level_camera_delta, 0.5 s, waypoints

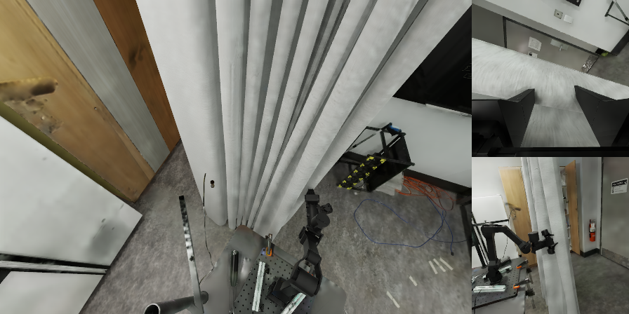R 377 930 363, 14 4 99, 32 94 -9, 60. Camera 1127, 0 86 52, 100 0 0

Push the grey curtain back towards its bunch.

R514500494500503500497
